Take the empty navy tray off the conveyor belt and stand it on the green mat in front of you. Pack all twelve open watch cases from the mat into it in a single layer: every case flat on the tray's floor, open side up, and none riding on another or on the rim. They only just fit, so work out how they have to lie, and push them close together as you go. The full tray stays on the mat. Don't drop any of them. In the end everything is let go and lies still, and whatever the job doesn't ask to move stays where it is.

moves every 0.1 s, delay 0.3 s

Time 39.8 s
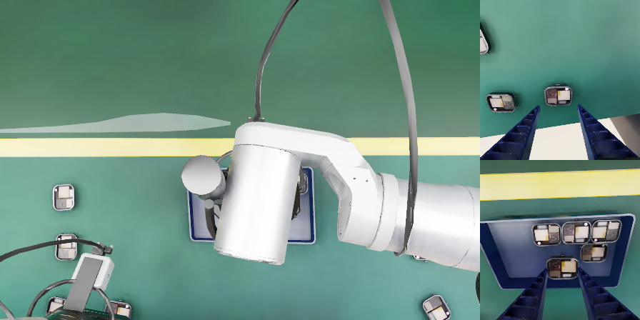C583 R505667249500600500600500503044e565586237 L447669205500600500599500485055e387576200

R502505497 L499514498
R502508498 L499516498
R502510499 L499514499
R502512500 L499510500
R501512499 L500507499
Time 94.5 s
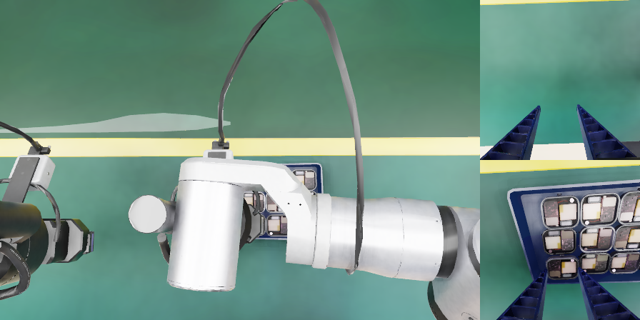C583 R492674241499600500600501502044e554588236 L434658236500600500600500501053e385562204

R503499500
R501499500
R500500499
R501500499500500500514
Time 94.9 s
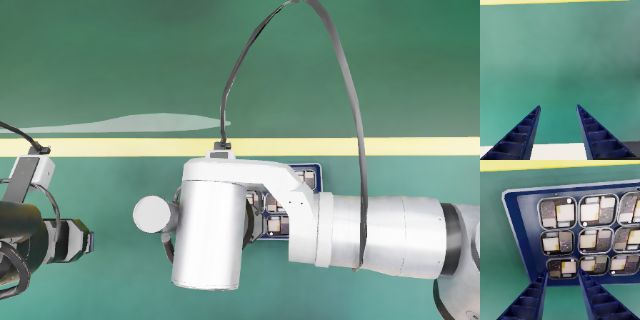C583 R493674242500600500600500502044e554587236 L434658236500600500600500501053e385562204

hold
R501500500500500500496
R500500500500500500491
R500497500500500500495
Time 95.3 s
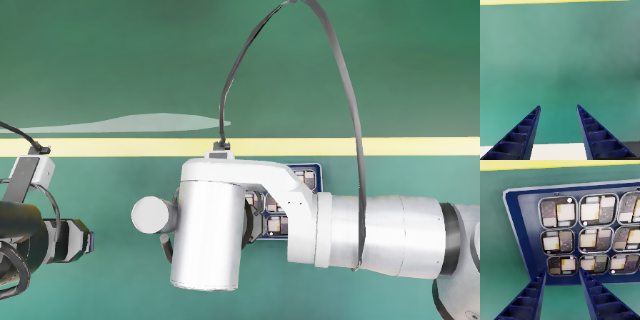C583 R493673242500600500600500502056e554587237 L434658236500600500600500501053e385562204

R500494500
R500495500500500500487
R499498501500500500487
R500499501500500500492
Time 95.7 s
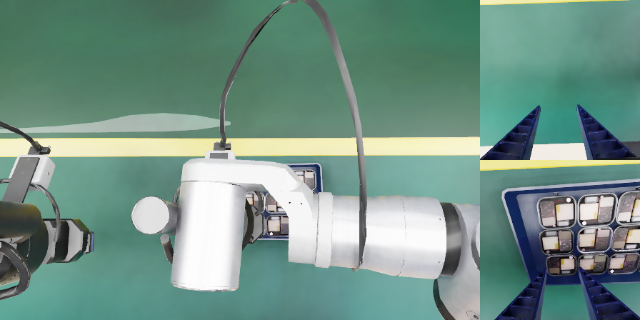C583 R493673241500600500600500502044e554587237 L434658236500600500600500501053e385562204

hold
hold
hold
R499501500
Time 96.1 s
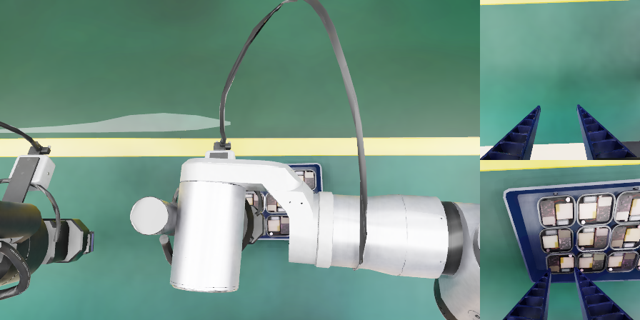C583 R493672242500600500600500502034e554587237 L434658236500600500600500501053e385562204

R500503500
R500503500
R500504499
R500504499
R500503499
R500503499
R500503499
R500503499
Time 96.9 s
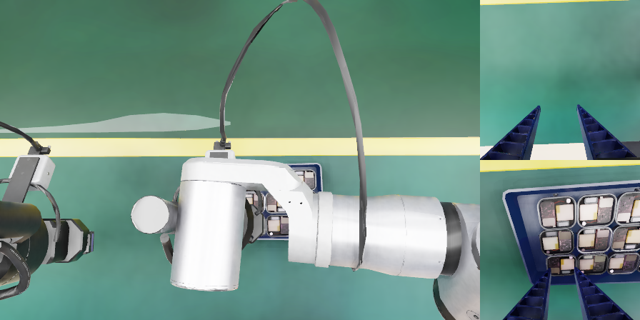C583 R493673242500600500600500502034e554587237 L434658236500600500600500501053e385562204

R500503500
R500503499
R500504499
R500504499
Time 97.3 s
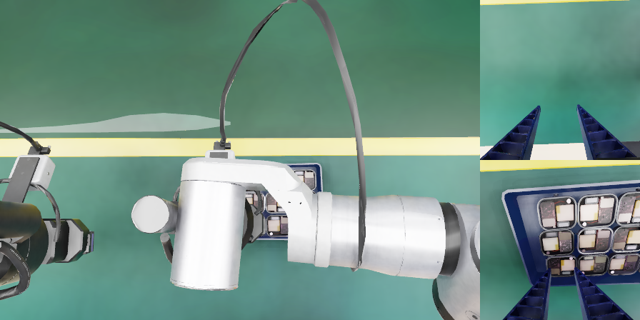C583 R493674242500600500600500502034e554587236 L434658236500600500600500501053e385562204

R500503499e499496502
R500500500
hold
hold
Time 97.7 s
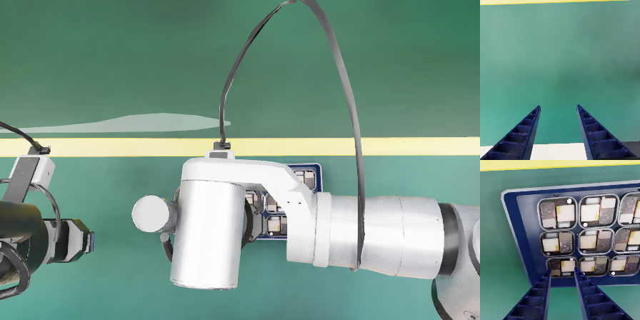C583 R493674242500600500600500502034e554587237 L434658236500600500600500501053e385562204

hold
R500495500
R500489500
R500480500
R499475500
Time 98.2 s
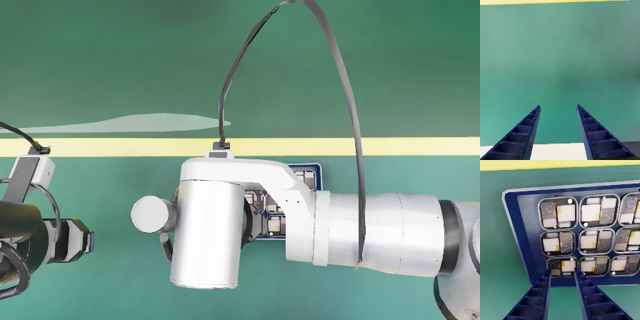C583 R493674242500600500600500502034e554585237 L434658236500600500600500501053e385562204

R506468504500500501510
R513463508500500500510
R522464513501500500517
R525467514501499501511
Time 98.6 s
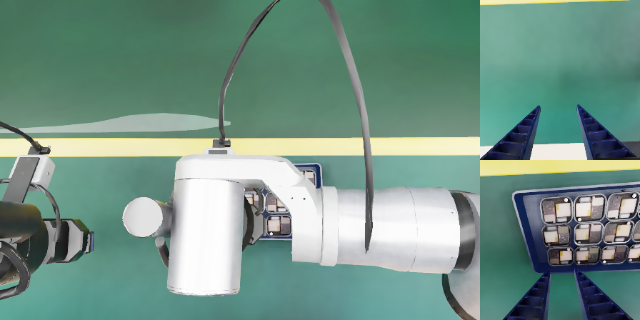C583 R494664241500600499600500502038e557581239 L434658236500600500600500501053e385562204

R530471516500499500506
R529471515
R516483509
R503494503
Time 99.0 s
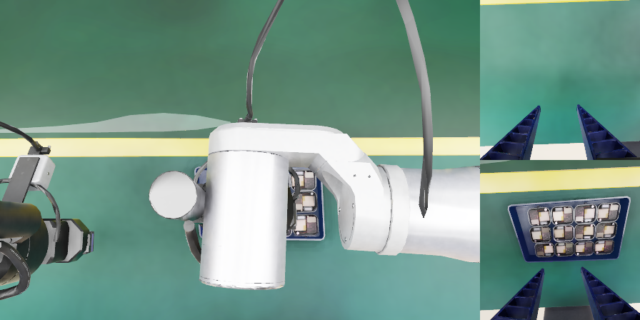C583 R505651247501600499600499502053e566574242 L434658236500600500600500501053e385562204

hold
hold
hold
hold
